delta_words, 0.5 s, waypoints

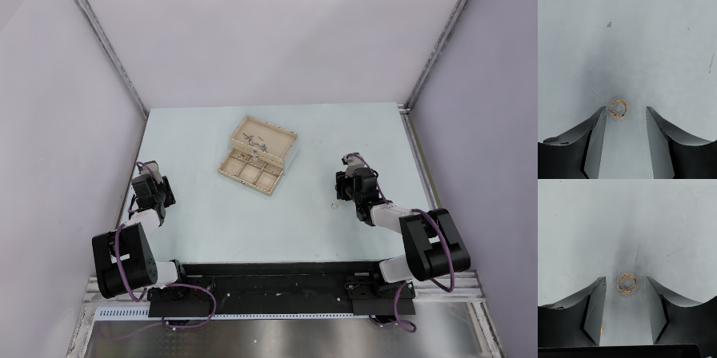R 234 921 520, -18 55 81, 98 0 21, 40. L -403 922 488, -23 63 74, 95 0 30, 40. Camera 972, -3 86 51, 100 3 0

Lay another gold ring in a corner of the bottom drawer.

R right 0 tipaway 0 open 1 L left 6 up 1 away 2 tipaway 1 ccw 2 open 1
